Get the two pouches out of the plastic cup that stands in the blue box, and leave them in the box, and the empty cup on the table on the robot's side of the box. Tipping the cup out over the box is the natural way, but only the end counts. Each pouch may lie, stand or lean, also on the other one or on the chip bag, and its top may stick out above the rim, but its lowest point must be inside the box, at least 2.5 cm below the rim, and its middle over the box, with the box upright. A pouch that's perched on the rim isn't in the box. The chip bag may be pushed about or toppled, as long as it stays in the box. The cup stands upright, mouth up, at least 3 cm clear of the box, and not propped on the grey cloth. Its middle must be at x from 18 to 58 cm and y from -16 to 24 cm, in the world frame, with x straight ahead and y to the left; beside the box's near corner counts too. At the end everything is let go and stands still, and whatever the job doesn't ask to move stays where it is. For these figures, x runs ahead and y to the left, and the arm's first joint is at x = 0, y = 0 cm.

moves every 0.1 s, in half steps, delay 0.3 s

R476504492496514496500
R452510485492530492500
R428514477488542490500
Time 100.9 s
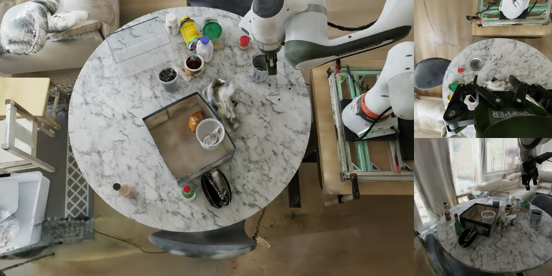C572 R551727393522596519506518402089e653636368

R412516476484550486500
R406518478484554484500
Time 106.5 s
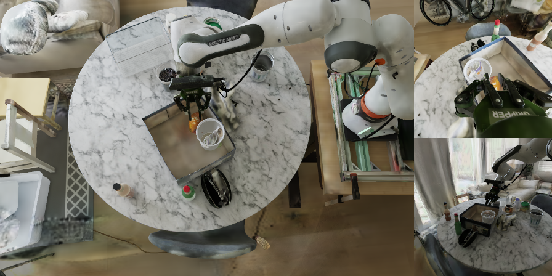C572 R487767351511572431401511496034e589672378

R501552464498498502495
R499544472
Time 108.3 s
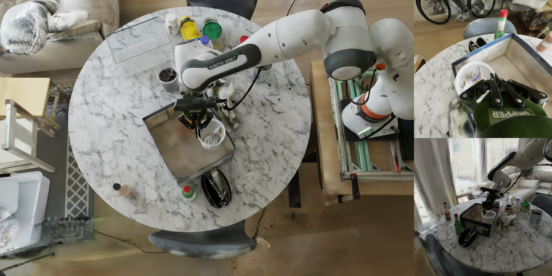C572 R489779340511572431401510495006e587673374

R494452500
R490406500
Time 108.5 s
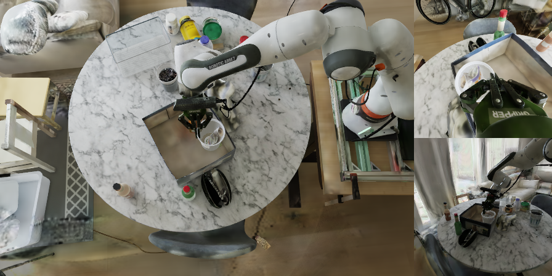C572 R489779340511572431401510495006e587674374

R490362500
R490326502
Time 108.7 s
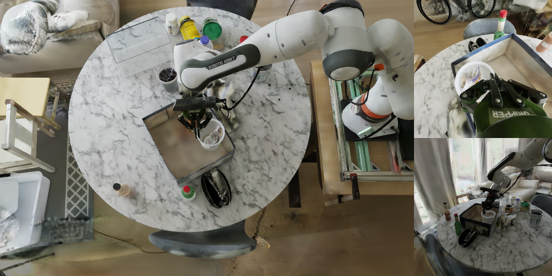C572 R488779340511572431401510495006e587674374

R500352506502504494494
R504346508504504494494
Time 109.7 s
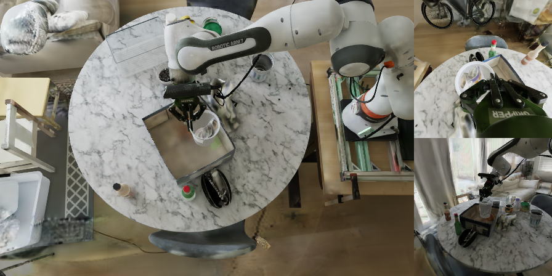C572 R483753338510570430401508493006e591669374

R512484504
R510496500
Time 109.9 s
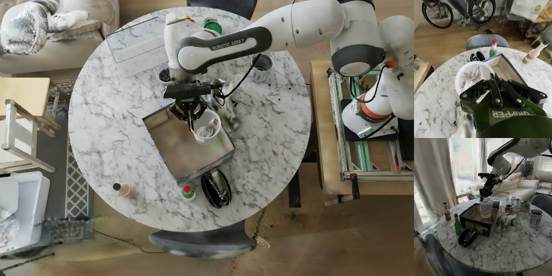C572 R484752339511571430401509494006e591668374

R508506498
R504510498
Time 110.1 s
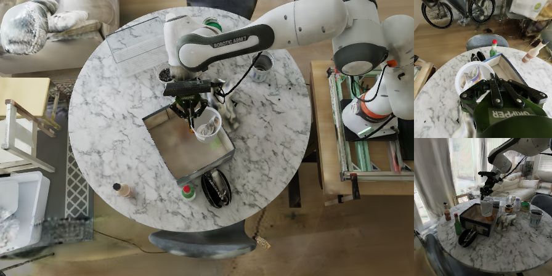C572 R484750340511572431401510495006e592667374

R500508498
R496504498
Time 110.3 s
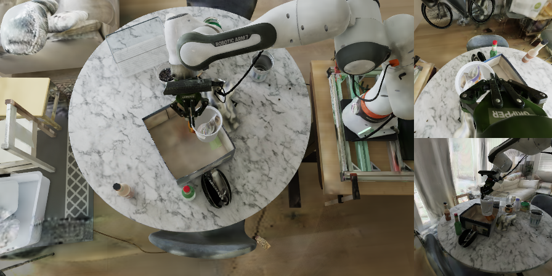C572 R485749340511572431401511495006e593666374

R494500498
R492500498
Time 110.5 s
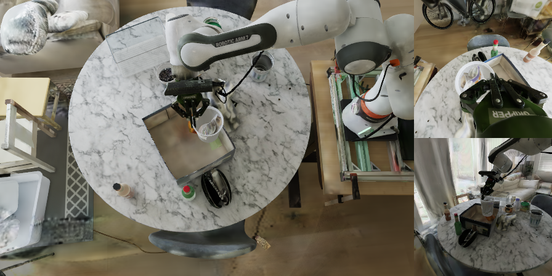C572 R486749340512572431401511495006e593666374

R492500498
R492500498
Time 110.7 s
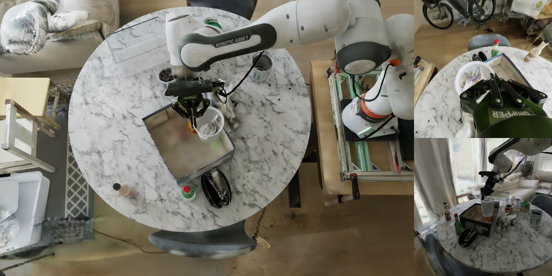C572 R486750340512572431401512495006e593666374

R494498498
R496498498
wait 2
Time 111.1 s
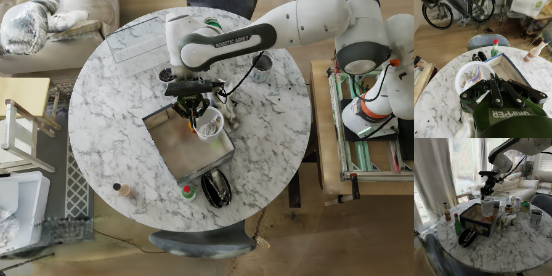C572 R486750340511572431401511495006e593666374

hold
hold
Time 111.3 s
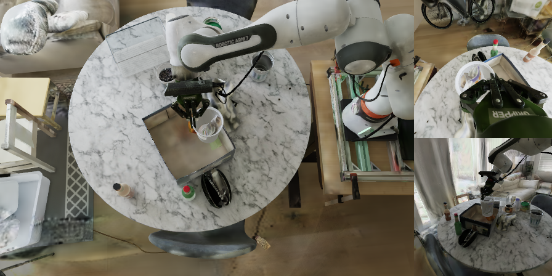C572 R486750340511572431401511495006e593666374

hold
R498494498510488502494
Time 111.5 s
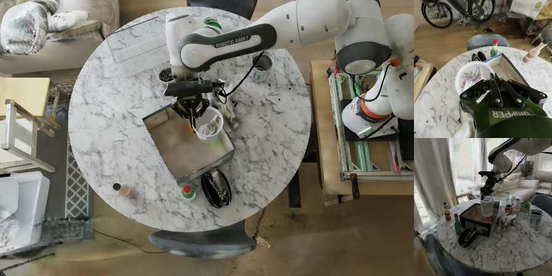C572 R486750340511572431401510495006e593666374

R498488496524478502494
R496484496536470503494
R494482492542466503494
R490484492544466503494
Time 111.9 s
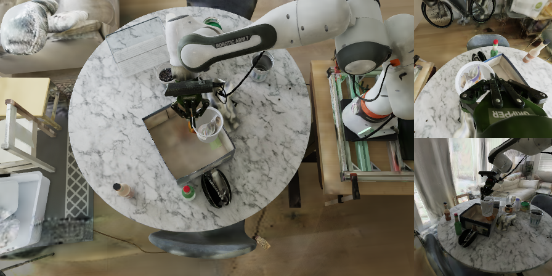C572 R486749340511573433401510494006e593666373

R486492498546466503494
R478500506546468505494
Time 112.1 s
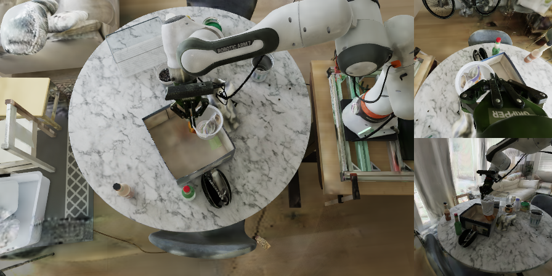C572 R486748340514579440401508486006e593666372

R472506511548470507494
R468510511548470509494
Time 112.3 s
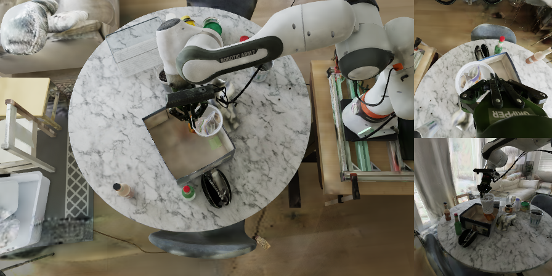C572 R485746338517585450403507478006e592666369

R466510511548470511494
R464510511548470515494
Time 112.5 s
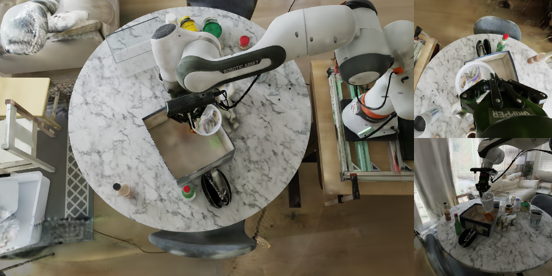C572 R485744338518590461404506471006e592667366

R462510513546470517494
R456512515546470521494
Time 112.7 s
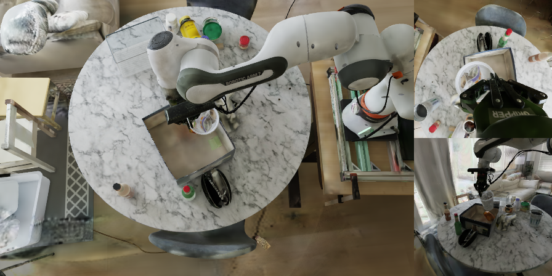C572 R483744338517594472406506465006e591668363

R452512517546470525494
R452516517547470527494
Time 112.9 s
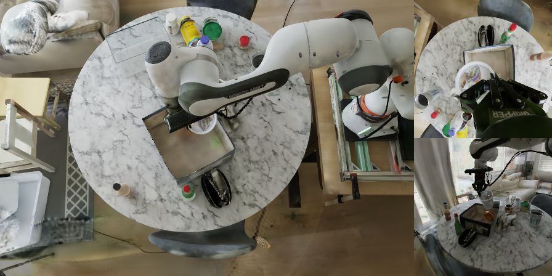C572 R481745338514598486410507458006e591669359

R456518517547470529494
R462520517545472529494
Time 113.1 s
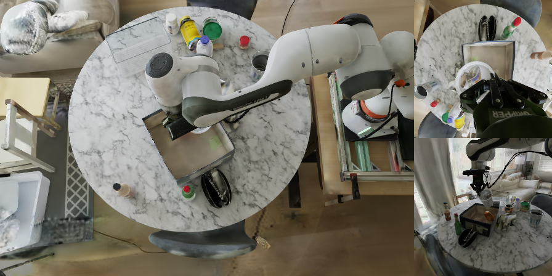C572 R479745338510599494411507454006e591669357

R468516519545472529494
R474512520545476531494
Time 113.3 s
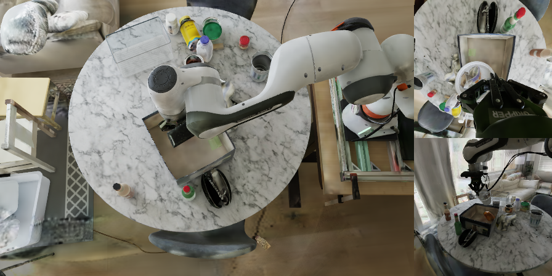C572 R473746339501600508415505448006e592669353

R478508520543478533494
R484508518543480535494
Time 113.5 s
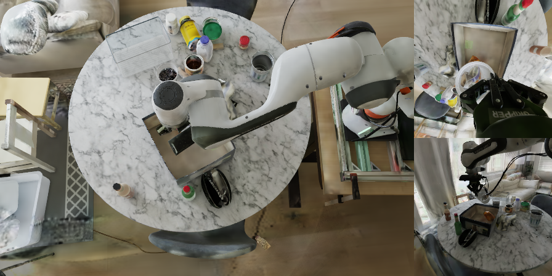C572 R470747339494599515418504443006e592668351

R488510516541480535494
R492510514539482537494
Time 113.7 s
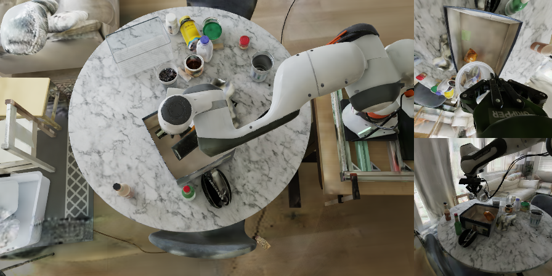C572 R467748340485596524421503438006e594667349

R494510512539484539494
R498508510537484541494
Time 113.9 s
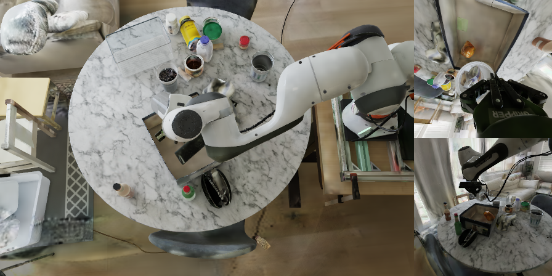C572 R464750340472590534425502434006e597665346

R502506508537486541494
R506504506535486541495
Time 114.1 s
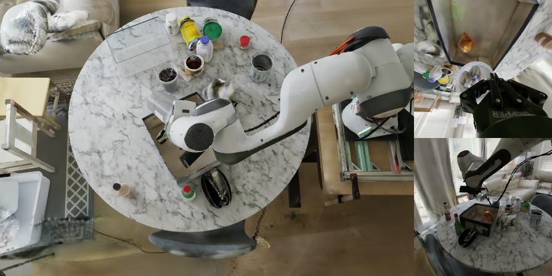C572 R462751341462583541428501431006e599664343

R506502506535488541495
R504498504535488543495
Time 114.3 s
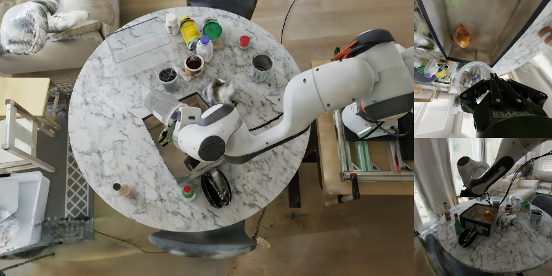C572 R461752341452574546430500428006e601664340

R500498502535490545495
R496496498535490547495
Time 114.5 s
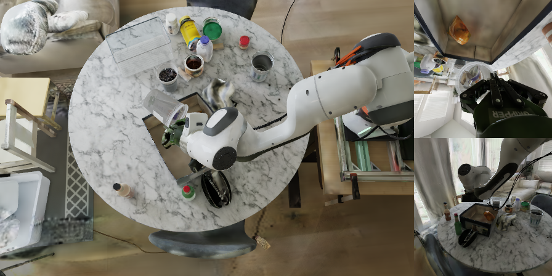C572 R462753341445567550432499427006e602663338

R492494496535492549495
R488488494537492549495
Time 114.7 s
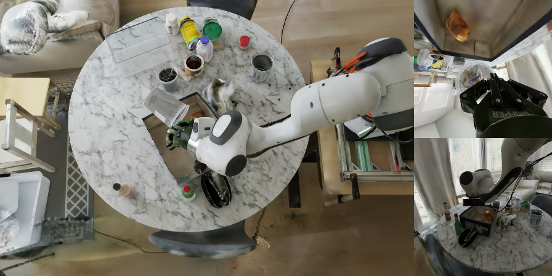C572 R463754342436555554434497425006e605664333

R484478496539494551495
R482472496531496539495
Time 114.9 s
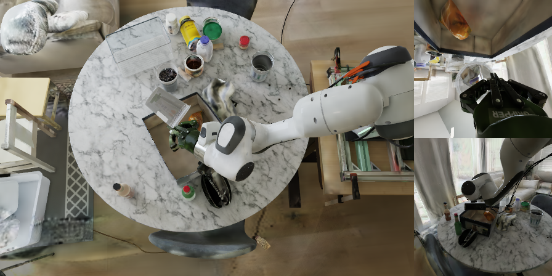C572 R464755342430544556436495424006e606666328

R482468492523496528495
R480466492516496518495
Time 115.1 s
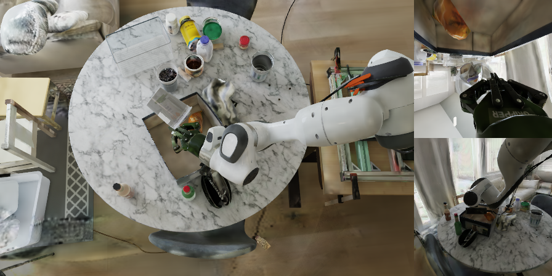C572 R465757342426533558437494423006e607669323

R480462492512496514495
R480464492510496512495
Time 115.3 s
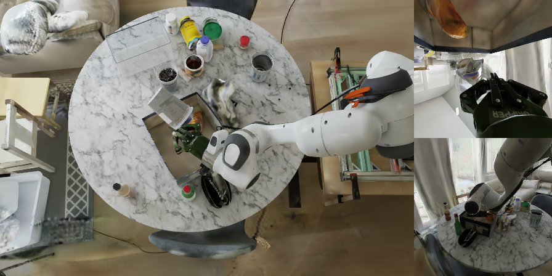C572 R465757342424527559437494422006e608672320

R482470490510496510495
R486478490508498508495
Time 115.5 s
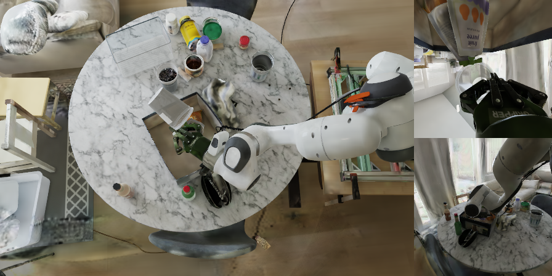C572 R465757342423524560437493422006e608673318

R490490490506498504495
R494498494
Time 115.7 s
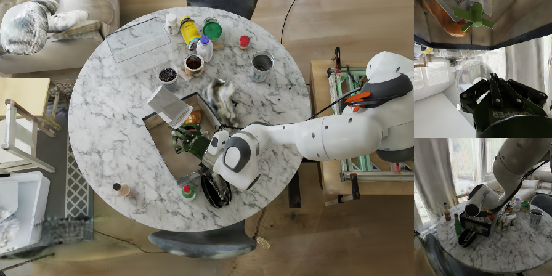C572 R464755343423522560438493422006e608673318

R496502498
R498502502
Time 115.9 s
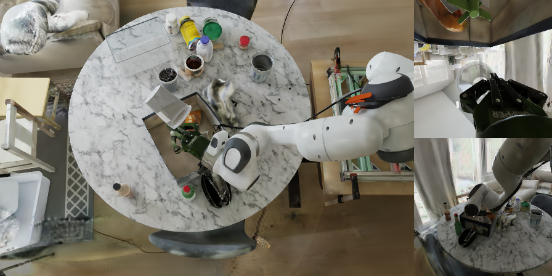C572 R463752342422519560439494421006e608673318

hold
hold
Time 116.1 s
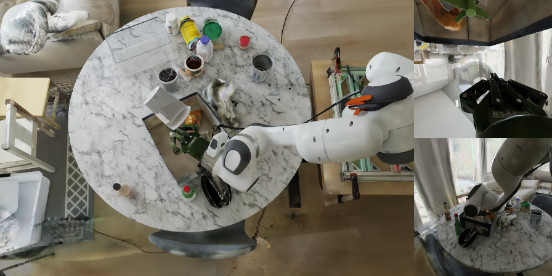C572 R463752341421518559439494421006e608674317

hold
hold
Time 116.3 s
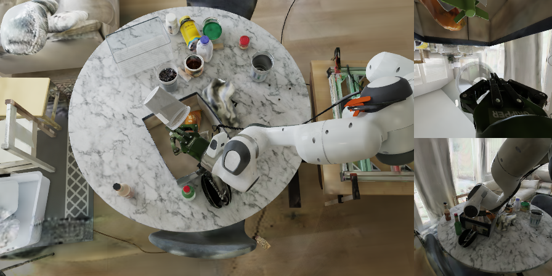C572 R462753341421517559439495421006e608674317

hold
R510474500486504488495
R520448500474506478495
R542432501461508467495
R564426501453508459495
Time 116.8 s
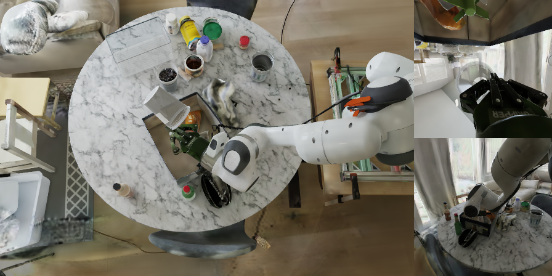C572 R462752341421517559439494421006e608674317

R590440502449508453495
R610456498447506451495
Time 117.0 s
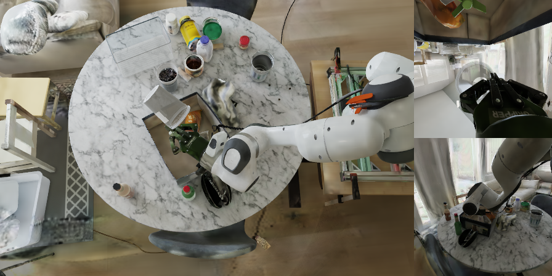C572 R462749341423521560437492422006e609671319

R624472492447504451495
R632482488447502451495
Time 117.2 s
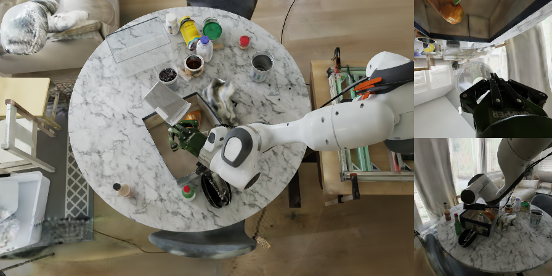C572 R464742342427531560434490425006e611664325

R636490488447502453495
R638492487449502453495
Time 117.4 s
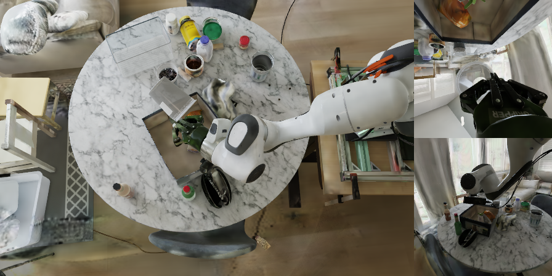C572 R470737342432545558431488429006e615656332

R638494489451504453495
R640496489451504455495
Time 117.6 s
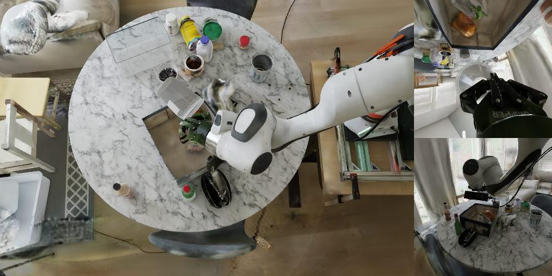C572 R478735342439561551428486432006e621649341

R638498487451504455495
R638502487451502457495
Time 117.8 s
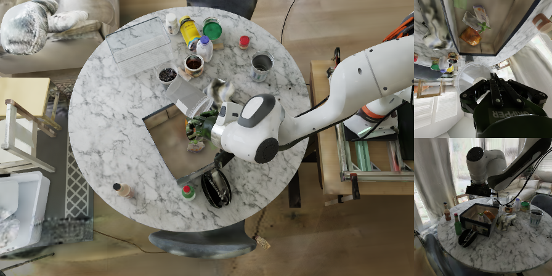C572 R484734342445569547426485435006e624646347

R638506485449502457495
R636508486449502459495
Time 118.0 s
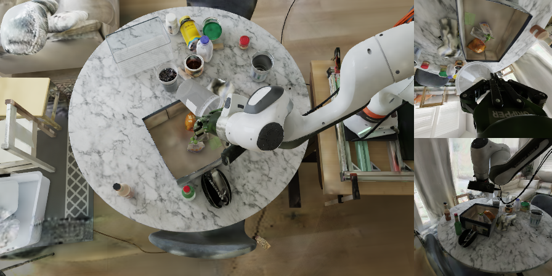C572 R492734342453579540423486438006e628642353

R634512484449502459495
R632514484449502459495
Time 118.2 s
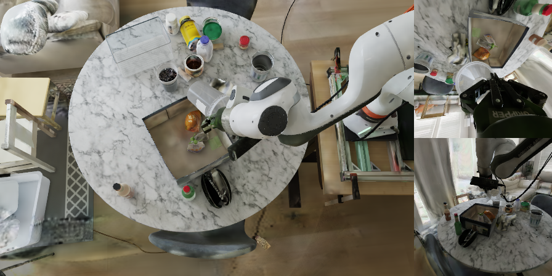C572 R500733341462587532420487442006e632640358

R630520482449504461495
R626526482449504461495
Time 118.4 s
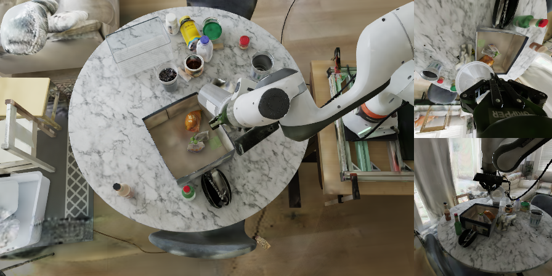C572 R508734341471593522418488445006e636639363

R622534482449504461495
R616542484447504461495
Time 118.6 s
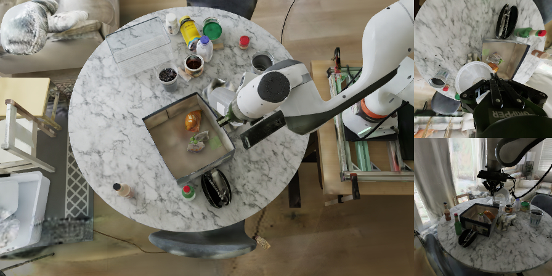C572 R516735341481597513415490448006e639638367

R606552482447504463495
R598560482447506463495
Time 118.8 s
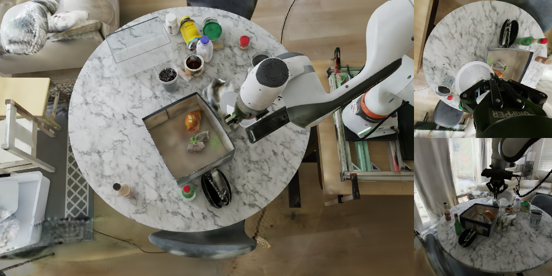C572 R526738340493600500413494451006e642638371

R582570482449506465495
R568576483449508465495
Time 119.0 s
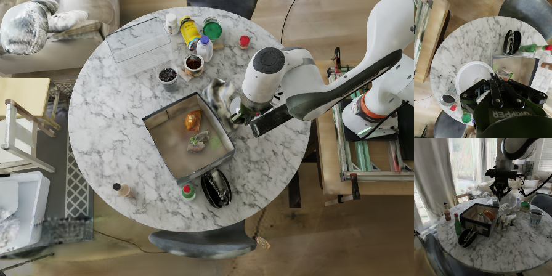C572 R531741340500600492412496453006e642638373

R548586483451508465495
R532594483451508465495
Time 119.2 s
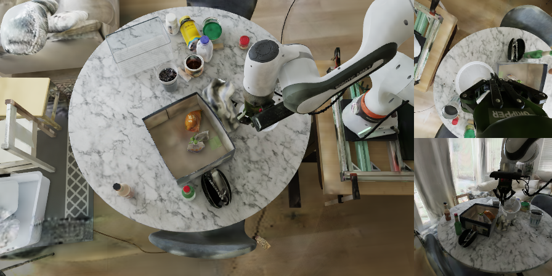C572 R538746340509598480411499455006e642638374

R516600486453508465495
R502598490459508467495
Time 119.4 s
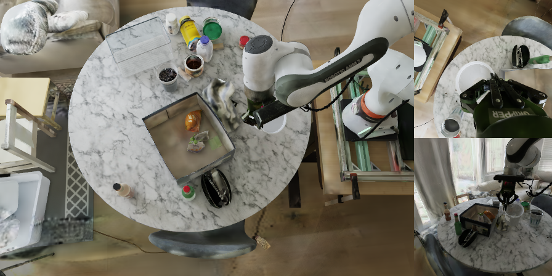C572 R545752339519592465410502457006e639638372

R488576494472506477495
R478568494482502486495
